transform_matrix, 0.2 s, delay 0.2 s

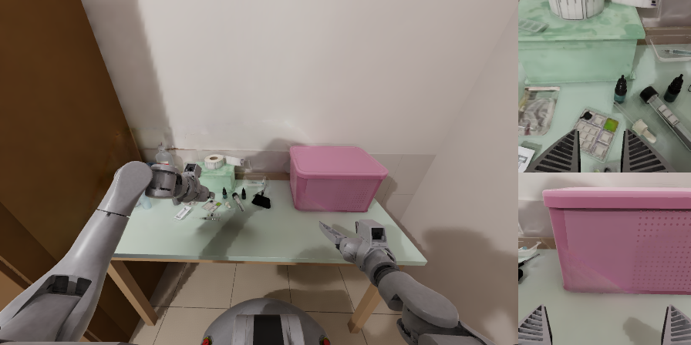R 331 -256 118, 94 0 -34, 0 -100 0, 118. L 506 257 108, 71 -6 -70, -9 -100 0, 44. Base. Camera -119 25 597, 86 0 -51, 0 -100 0
right matrix: 0.342 0.000 0.940 0.331 0.003 -1.000 -0.002 -0.256 0.940 0.004 -0.342 0.118; gripper: 0.118
left matrix: 0.702 -0.085 0.707 0.506 -0.058 -0.996 -0.062 0.257 0.710 0.003 -0.705 0.108; gripper: 0.044
base: 0.000 0.000 0.000

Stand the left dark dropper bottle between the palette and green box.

right matrix: 0.341 -0.001 0.940 0.331 0.005 -1.000 -0.003 -0.256 0.940 0.005 -0.341 0.118
left matrix: 0.702 -0.085 0.707 0.506 -0.058 -0.996 -0.062 0.258 0.710 0.003 -0.705 0.108
base: 0.018 -0.009 0.000
